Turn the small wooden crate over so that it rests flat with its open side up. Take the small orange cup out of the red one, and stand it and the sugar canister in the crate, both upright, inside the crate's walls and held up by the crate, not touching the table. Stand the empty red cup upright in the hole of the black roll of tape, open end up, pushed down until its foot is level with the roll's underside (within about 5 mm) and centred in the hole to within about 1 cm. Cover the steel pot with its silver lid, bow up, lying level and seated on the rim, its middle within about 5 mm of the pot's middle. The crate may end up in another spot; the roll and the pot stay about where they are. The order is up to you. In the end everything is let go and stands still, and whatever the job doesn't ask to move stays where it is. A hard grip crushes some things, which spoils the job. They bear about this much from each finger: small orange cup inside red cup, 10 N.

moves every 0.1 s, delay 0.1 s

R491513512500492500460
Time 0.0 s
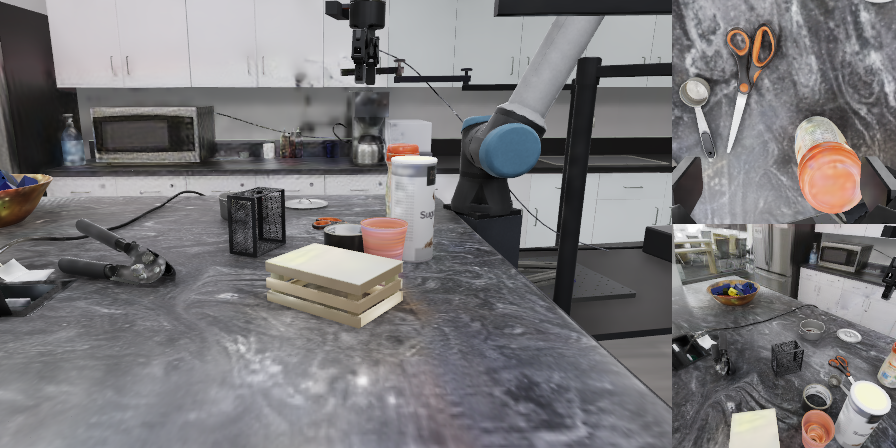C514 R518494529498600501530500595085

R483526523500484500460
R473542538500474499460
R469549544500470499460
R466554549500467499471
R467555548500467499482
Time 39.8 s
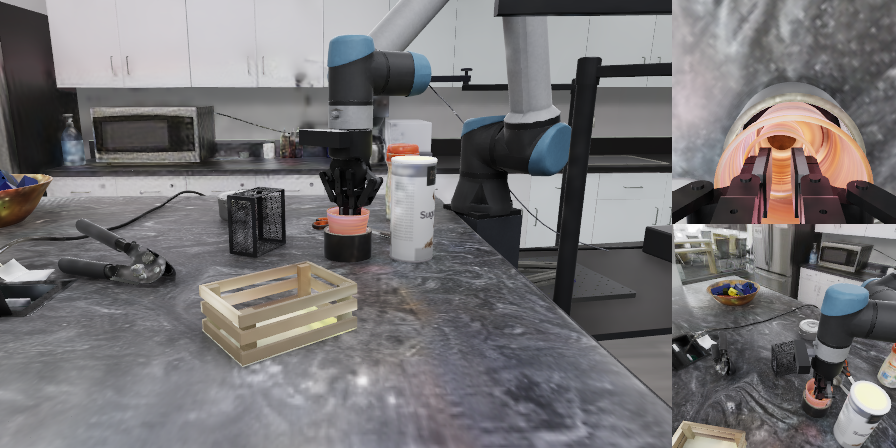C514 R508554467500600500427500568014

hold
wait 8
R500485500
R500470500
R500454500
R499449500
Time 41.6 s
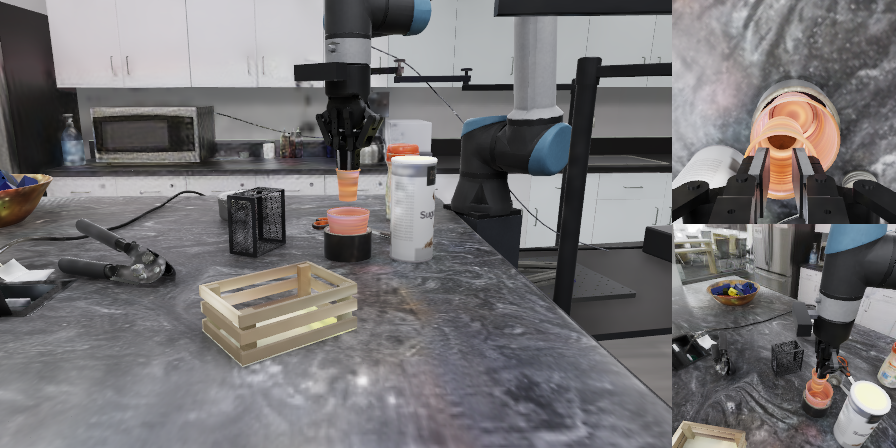C514 R505528460501600501427500568015

R472498432
R472502431500501500500
R472503430500502500500
R472506431500504500500
R472507431499505500500
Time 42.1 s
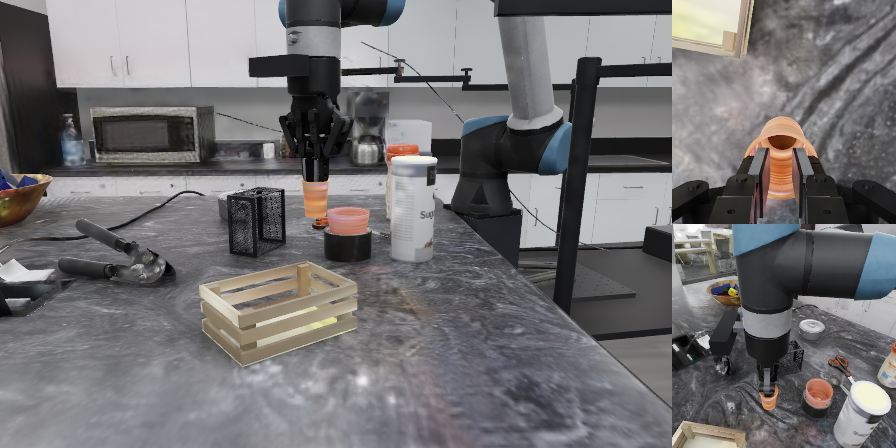C514 R492529429500600501428500570015

R473509432500507500500
R473510432500507500500
R474512434500508500500
R474512436500508500500
R481510451500506500500
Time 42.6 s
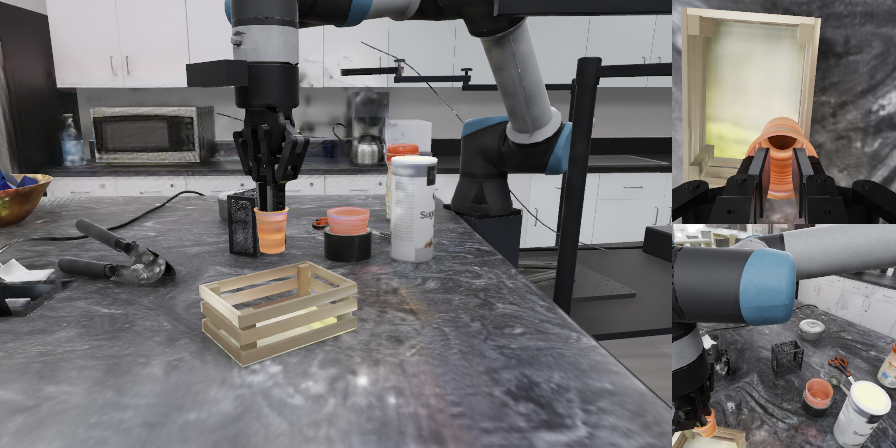C514 R480533398500600500436500577015

R486507465500504500500
R493503484
R496501493
hold
hold
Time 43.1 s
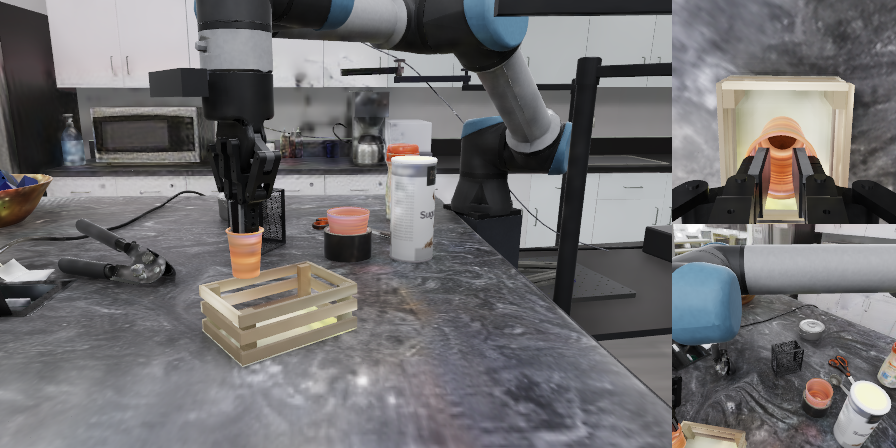C514 R475535386500600500440500580015

hold
R498512500
R497524500
R497533500
R498534501
R499532501
R499530502
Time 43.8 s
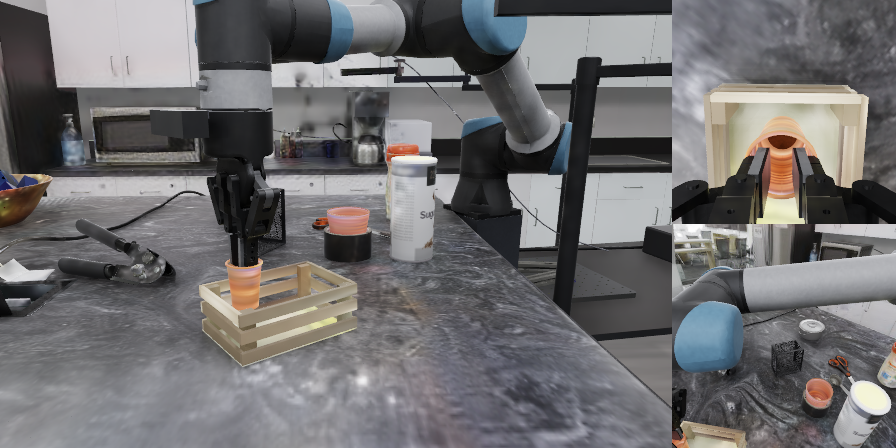C514 R475546386500600500440500580015

R499521502
R499514502
R499506501
R499504501
R499502501
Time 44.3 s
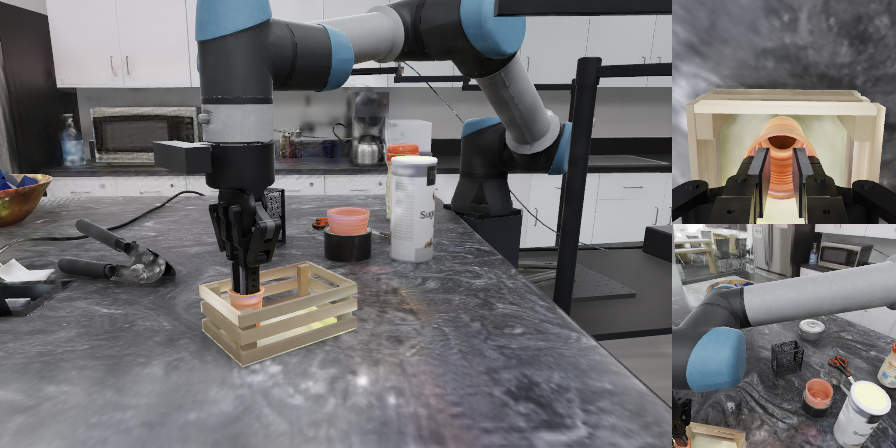C514 R475553386500600500440500580015

R498501501
R499501501
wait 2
R499500501500500500493
R499500501500500500493
R499500500500500500493
